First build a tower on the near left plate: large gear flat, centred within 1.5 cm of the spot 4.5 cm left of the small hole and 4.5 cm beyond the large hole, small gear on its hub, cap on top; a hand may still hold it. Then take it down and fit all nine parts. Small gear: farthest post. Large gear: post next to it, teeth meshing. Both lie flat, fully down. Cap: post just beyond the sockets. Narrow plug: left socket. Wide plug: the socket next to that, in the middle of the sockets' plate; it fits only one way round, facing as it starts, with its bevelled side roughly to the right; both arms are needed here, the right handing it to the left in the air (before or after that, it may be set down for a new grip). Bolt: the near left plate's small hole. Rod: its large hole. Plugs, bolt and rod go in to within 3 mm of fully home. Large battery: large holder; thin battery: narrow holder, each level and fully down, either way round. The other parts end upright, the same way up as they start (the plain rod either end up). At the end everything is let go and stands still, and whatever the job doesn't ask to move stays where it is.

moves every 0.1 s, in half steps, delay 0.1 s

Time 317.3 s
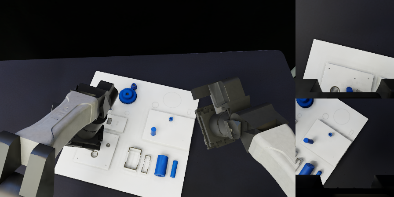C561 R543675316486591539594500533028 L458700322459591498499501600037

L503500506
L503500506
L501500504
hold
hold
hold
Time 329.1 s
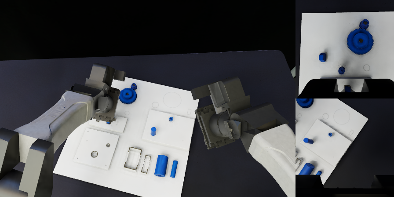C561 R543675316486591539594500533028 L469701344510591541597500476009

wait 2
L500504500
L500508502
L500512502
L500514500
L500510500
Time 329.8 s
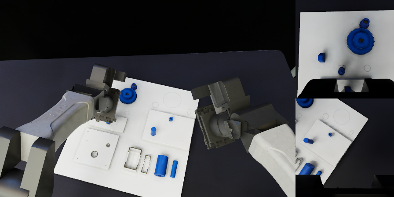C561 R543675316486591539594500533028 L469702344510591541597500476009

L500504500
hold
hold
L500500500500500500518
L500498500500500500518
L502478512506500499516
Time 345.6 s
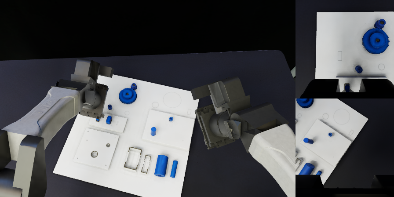C561 R543675316486591539594500534028 L460700346510591540597499477007

L500508500
L500508500
L500508500
L500508500
L500508500
L500508500
L500508500
L500512498
L501518496496500501494
L501518496
L499516496
L498516498
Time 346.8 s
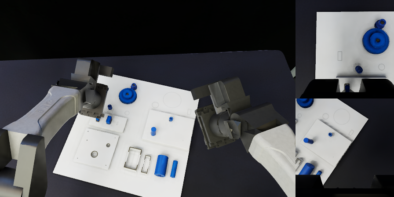C561 R543675316486591539594500534028 L460700346510592539597499477007

L498516498
L499516496
L499516496
L499516496
L499516496
L499516496
L498516498
L499516496
L498516498
L499516496
L498504500500500500494
L498492502502500500494
L499482504504500499494
L501472506506500499494
L501472506506500499494
L501472508506500499494
L501472510508500499494
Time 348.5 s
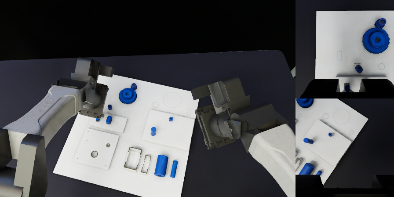C561 R543675316486591539594500534028 L460700345509592538597499477007

L501472510508500499494
L503472510508500499494
L503472510508500499494
L501474510508500499494
L500474512508500499494
L501474510508500499494
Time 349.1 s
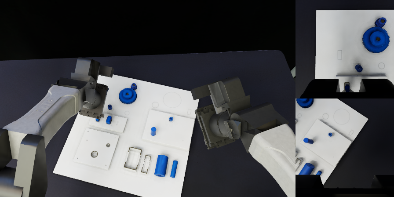C561 R543675316486591539594500534028 L460700345509592538597499477007

L501476508508500499494
L501482506506500499494
L499488504
L500496502
hold
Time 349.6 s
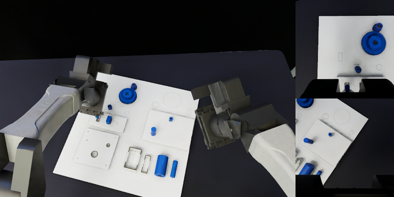C561 R543675316486591539594500534028 L461697346510591541597500477007

hold
L500504500
L500508500
L498512498
L497516494
L497518490
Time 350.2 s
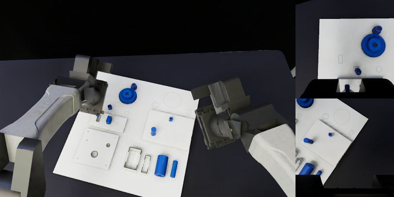C561 R543675316486591539594500534028 L461696347510590542597500477007

L496518487
L496520485494498501494
L496520485494498501494
L496520485494498501494
L496520485494498501494
L496518485494498501494
L498518486494498501494
L497514490
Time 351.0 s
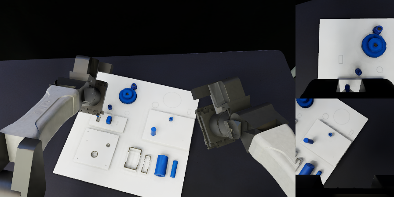C561 R543675316486591539594500534028 L461697347510590542597500477007

L499510494
L501506496
L500506498
L500506498
L500506498
L500504498
L500504498
L500504498
L500504498
L500504498
L500504498
L500504498
L500506498500498498494
L502508496
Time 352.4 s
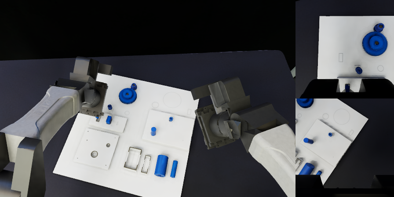C561 R543675316486591539594500534028 L460698346509590542598500478007

L502506498
L502498502
L503496506
L503496506
L503496506
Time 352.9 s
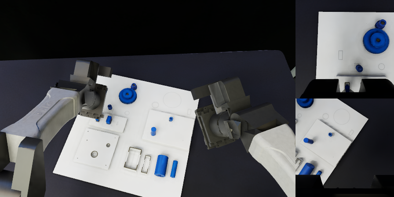C561 R543675316486591539594500534028 L460699345509591541598499479007

L501496504
L502496502
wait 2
L500506500498500500494
L500514498
L500514498
L501512496
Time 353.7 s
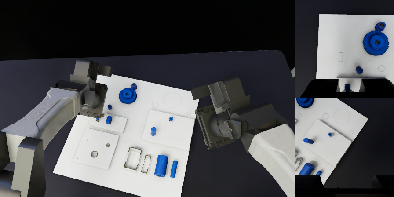C561 R543675316486591539594500534028 L460699346509590542598499479007

L501512496
L501510496
L501510496
L501510496
L500508498
L500508498
L500506498
L500506498
L500506498
L500506498
L500506498
L498506498
L498506498
L500506498
L500506498
L500506498
L498504498
L500496500
L500486502
L501478504500502500494
L501470506
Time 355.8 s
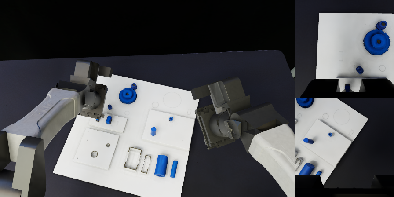C561 R543675316486591539594500534028 L460700346509591541598500479007

L503468508
L503468510506504499494
L503468510506504499494
L503468508506504499494
L503468508506504499494
L503468508506502499494
L503468508506502499494
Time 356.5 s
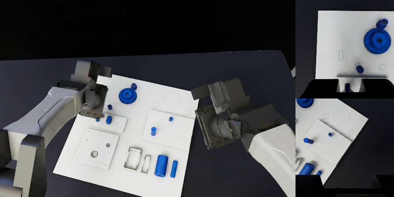C561 R543675316486591539594500534028 L460700345509592539598500479007

L503472510506502499494
L503474510506502499494
L502476514508502499494
L504478515508500497494
L503482510508500499494
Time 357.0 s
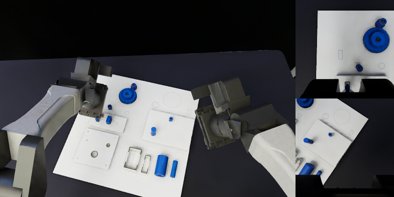C561 R543675316486591539594500534028 L460699345509592538598500478007

L503486508506500499494
L501490506
hold
hold
hold
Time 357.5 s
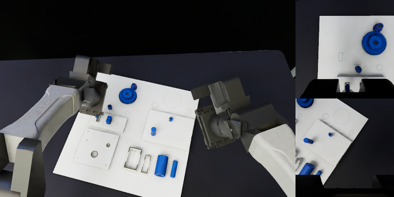C561 R543675316486591539594500534028 L460697346510591541598500478007

L500504500
L500508500
L501512496
L499518494
L497518490
L498520486494500501494
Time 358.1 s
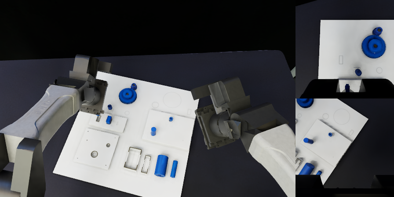C561 R543675316486591539594500534028 L461696348510590543598500478007

L496520483492500501494
L496520483492500501494
L498520484492500501494
L498520484492500501494
L498520484492500501494
L498520486494500501494
L498518488494500501494
L498516488494500501494
L499512494
